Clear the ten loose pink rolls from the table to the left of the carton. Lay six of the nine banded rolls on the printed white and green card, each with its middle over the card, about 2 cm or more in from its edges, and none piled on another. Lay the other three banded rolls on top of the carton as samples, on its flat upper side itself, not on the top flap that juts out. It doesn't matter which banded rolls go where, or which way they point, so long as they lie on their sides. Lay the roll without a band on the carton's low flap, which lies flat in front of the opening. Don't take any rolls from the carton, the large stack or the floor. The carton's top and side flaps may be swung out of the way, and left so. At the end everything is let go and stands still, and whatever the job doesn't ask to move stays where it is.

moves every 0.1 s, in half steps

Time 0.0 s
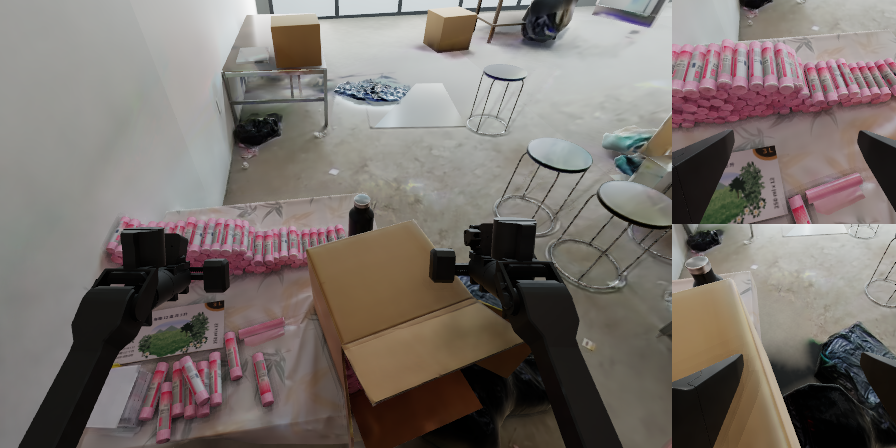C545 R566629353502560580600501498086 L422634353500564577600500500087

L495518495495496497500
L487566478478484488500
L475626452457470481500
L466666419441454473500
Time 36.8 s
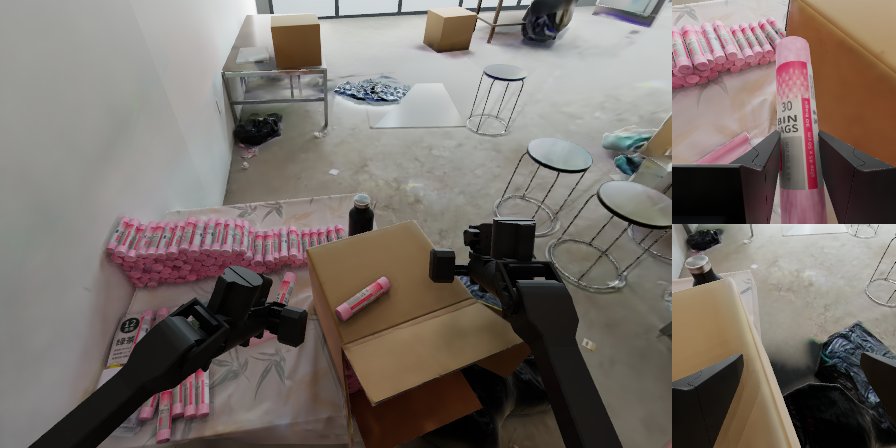C545 R566629353501560580600501498086 L470641332536567565592486463021

L546438497507520496500
L527464499505512497500
L510486500
hold
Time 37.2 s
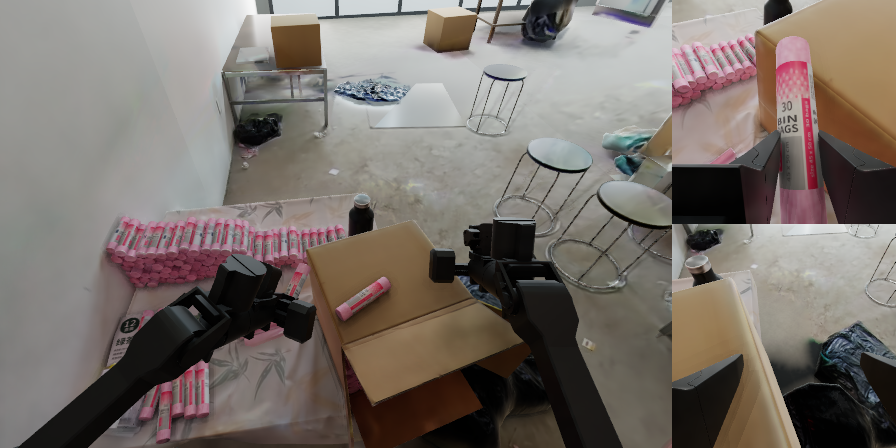C545 R566629353501560580600501498086 L474634332542565564589486456021

hold
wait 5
L504498501500502502500
L516490504499508504500
L533484510498514508500
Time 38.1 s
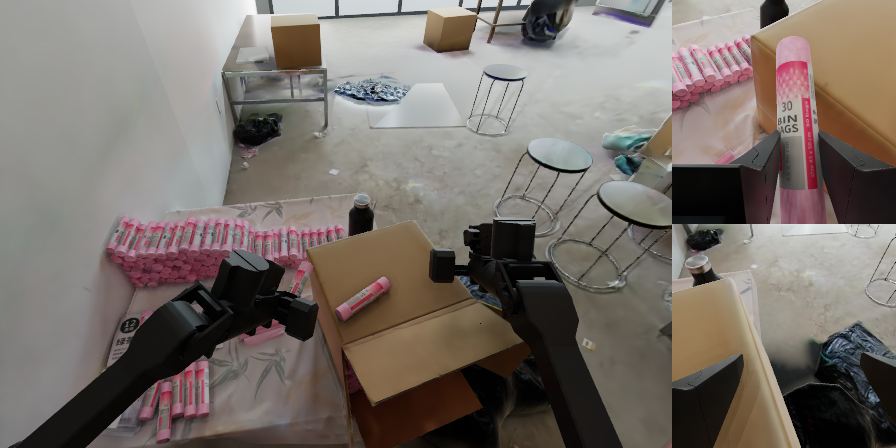C545 R566629353501560580600501498086 L476633333543566562588487453021

L547482512497520512500
L558480515496526516500
L564482518496528516500
L570486515496532516500
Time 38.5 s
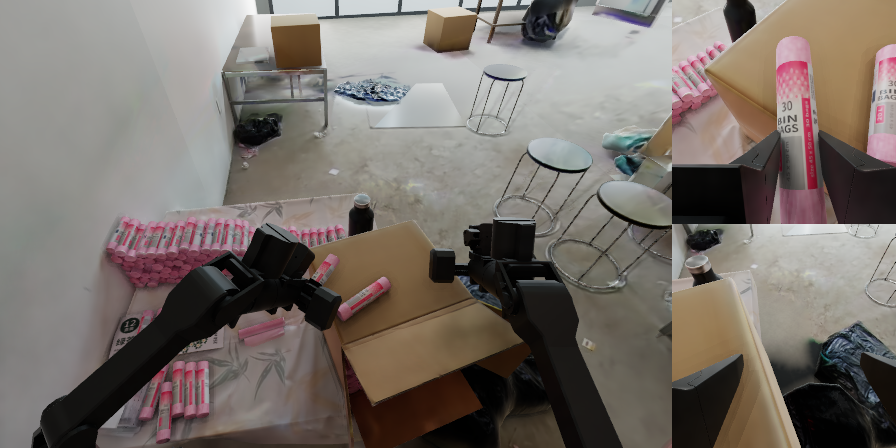C545 R566629353501560580600501498086 L488629336546572552579494438021

L570496515496532517500
L569500511496532516500
L562504509497528514500
L552504507498524510500
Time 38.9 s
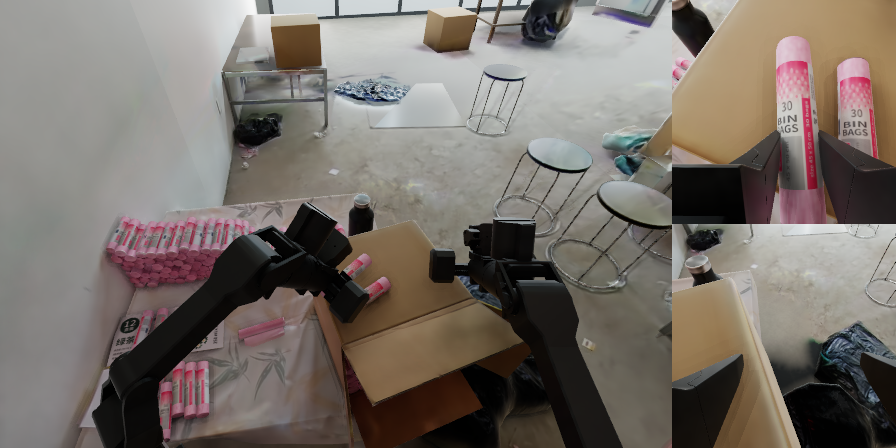C545 R566629353501560580600501498086 L501629338548578540564499423021

L538508503498518508500
L524506502499512504500
L508504502
L502502500
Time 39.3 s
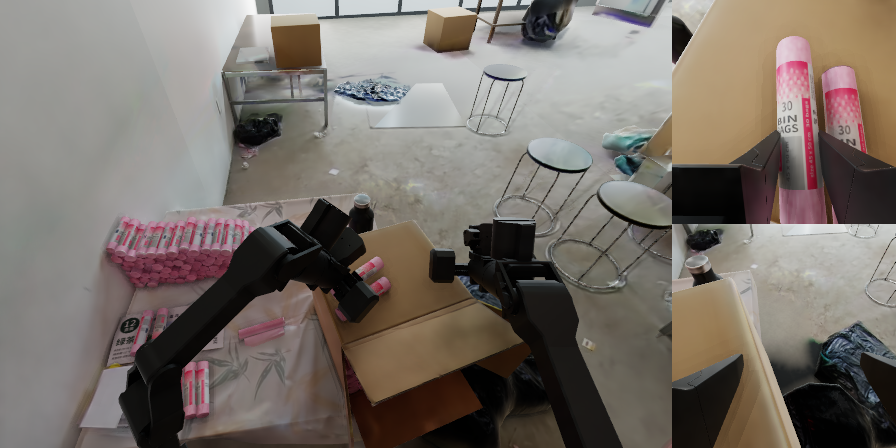C545 R566629353501560580600501498086 L505631338549579536559500419021

hold
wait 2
L498506500
L498514500
L500518500
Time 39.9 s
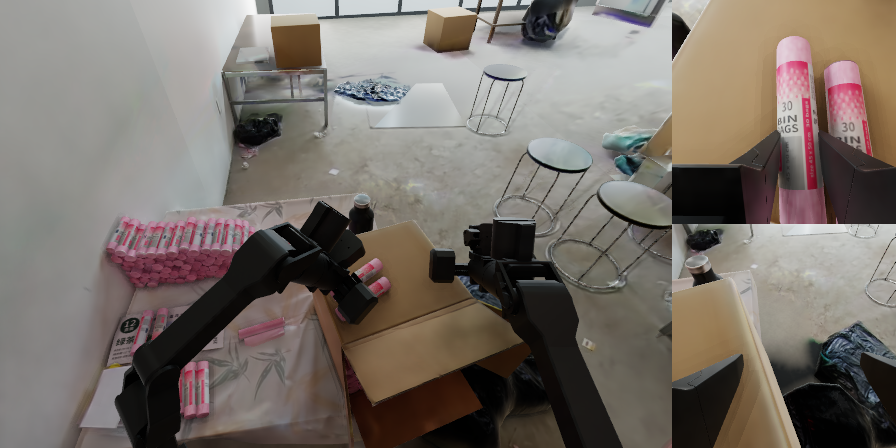C545 R566629353501560580600501498086 L505632338549579536559500419021

L500516500
L500512498
L498504500500500500514
L498500500500500500512
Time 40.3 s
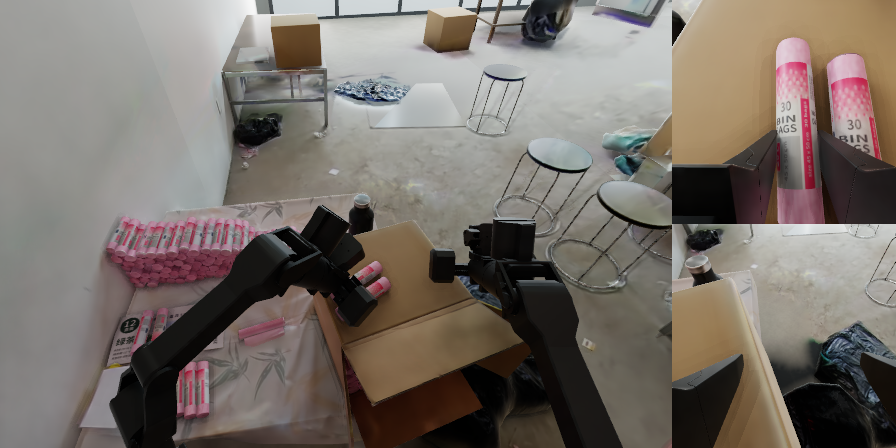C545 R566629353501560580600501498086 L505634338549579536559500419031

L500500500500500500506
hold
hold
hold
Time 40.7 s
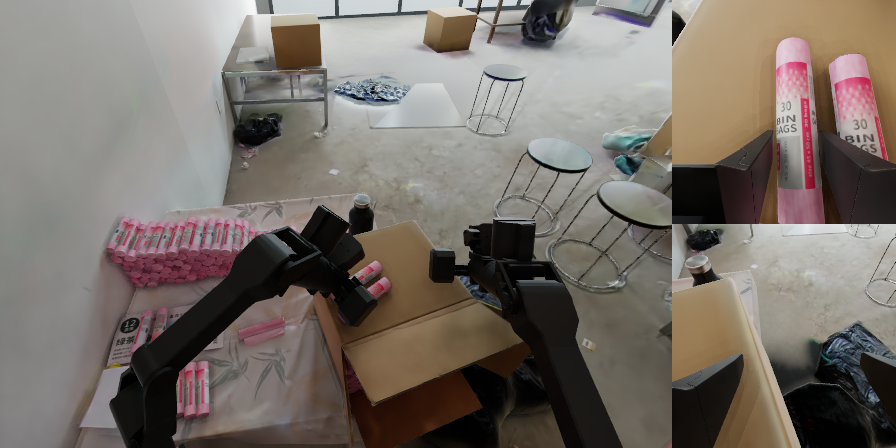C545 R566629353501560580600501498086 L505634339549579536559500419031

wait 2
L498488500
L498476500
L498474500
L500478500500500502513
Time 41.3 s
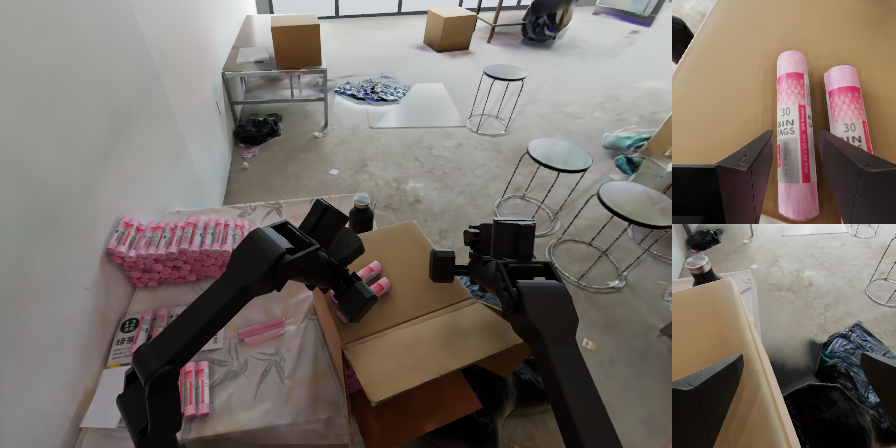C545 R566629353501560580600501498086 L505630338549579536559500419035

L500476498498500501513
L498484500500500500505
L498494500
hold
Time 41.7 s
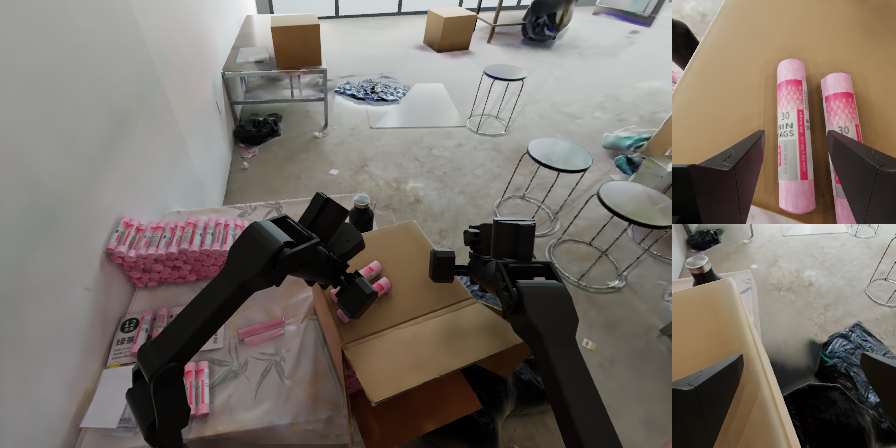C545 R566629353501560580600501498086 L504627338549579536558500419043

hold
hold
L496498499500498500500
L485502494498496500500
L469504490497490497500
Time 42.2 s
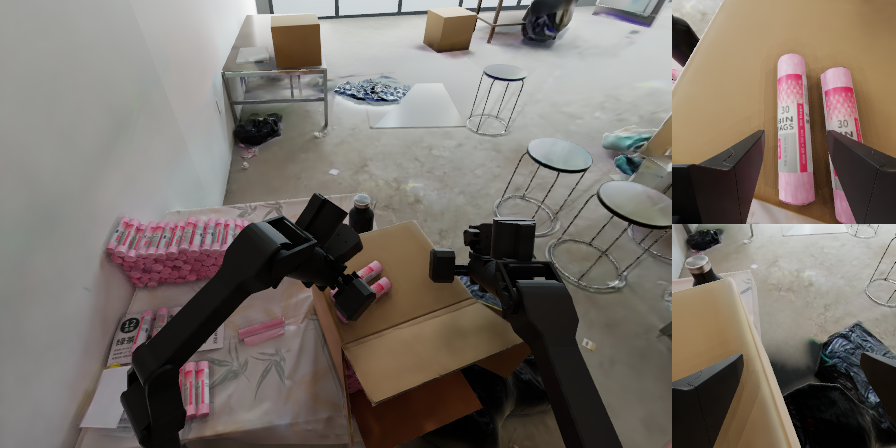C545 R566629353501560580600501498086 L502628337549579536560499420043

L457508483497488497500
L446510476497486497500
L437518472497484495500
L434526469495482495500
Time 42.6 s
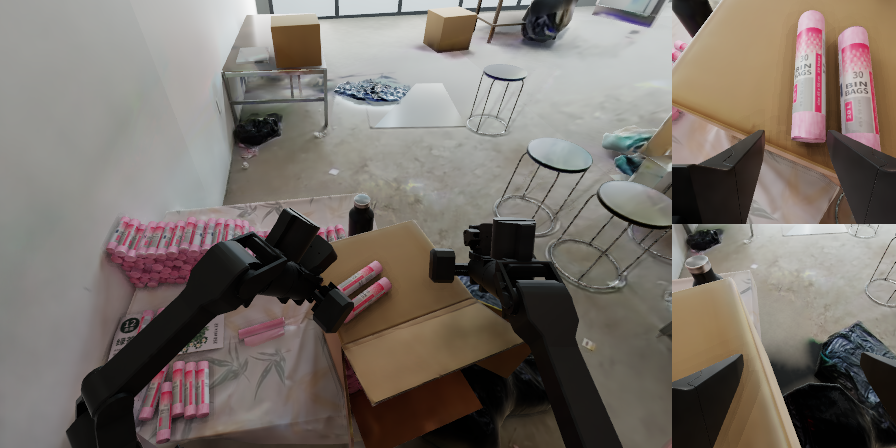C545 R566629353501560580600501498086 L491630332548579539567496426043

L434534467495482495500
L436538466497482495500
L442542467497484495500
L451540473497486495500
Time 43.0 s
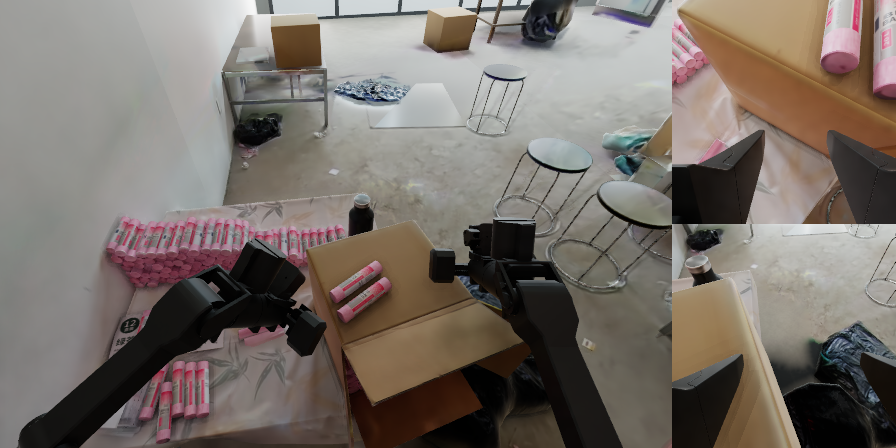C545 R566629353501560580600501498086 L479637325545578543575492435043

L464532479499488498500
L479522486499492498500
L491508494
hold
